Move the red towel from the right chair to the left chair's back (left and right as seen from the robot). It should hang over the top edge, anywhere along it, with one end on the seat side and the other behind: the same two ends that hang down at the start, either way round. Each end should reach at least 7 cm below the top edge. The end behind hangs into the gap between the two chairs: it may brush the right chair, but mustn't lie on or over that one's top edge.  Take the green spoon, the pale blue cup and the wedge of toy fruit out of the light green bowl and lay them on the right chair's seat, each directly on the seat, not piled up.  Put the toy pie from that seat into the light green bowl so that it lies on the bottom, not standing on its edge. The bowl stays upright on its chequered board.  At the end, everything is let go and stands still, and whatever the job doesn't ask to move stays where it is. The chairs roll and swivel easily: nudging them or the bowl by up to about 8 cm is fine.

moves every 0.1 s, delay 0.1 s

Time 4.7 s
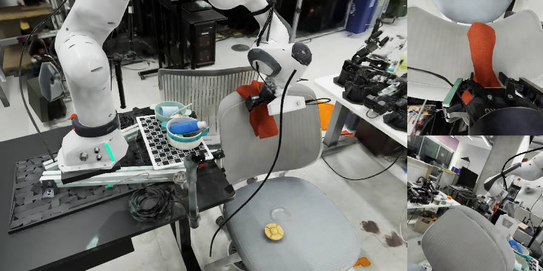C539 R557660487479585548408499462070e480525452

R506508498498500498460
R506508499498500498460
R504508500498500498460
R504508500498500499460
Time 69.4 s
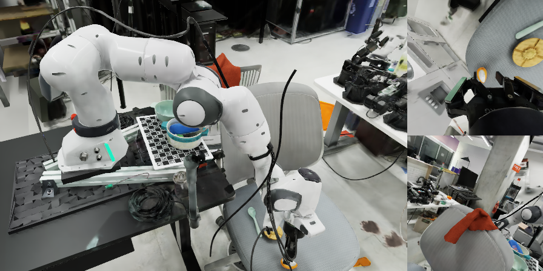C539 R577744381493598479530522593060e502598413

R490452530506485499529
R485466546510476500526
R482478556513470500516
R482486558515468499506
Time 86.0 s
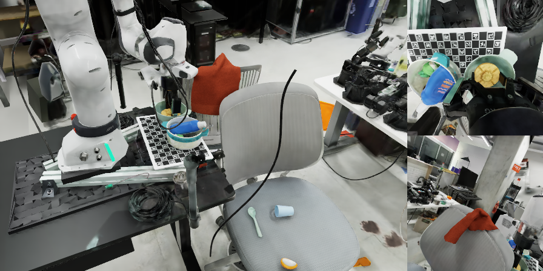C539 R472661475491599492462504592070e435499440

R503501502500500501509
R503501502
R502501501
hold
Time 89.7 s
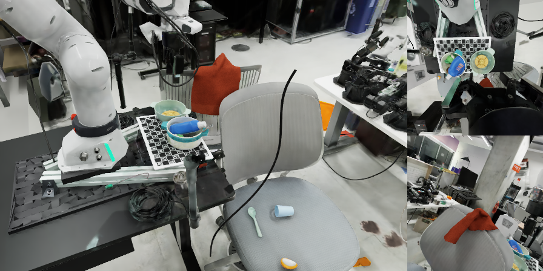C539 R476624479491599492462504592079e400502420

hold
hold
hold
hold
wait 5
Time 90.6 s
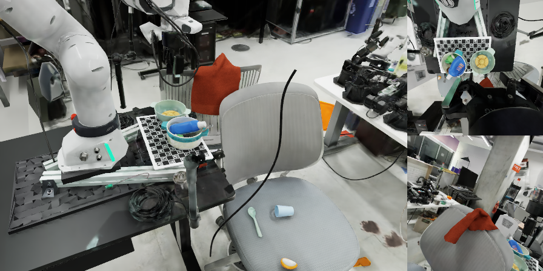C539 R476624479491599492462505593079e400502420

hold
hold
hold
hold
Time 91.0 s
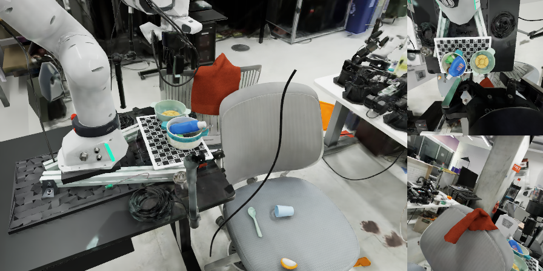C539 R476624479491599491462505593079e400502420

done
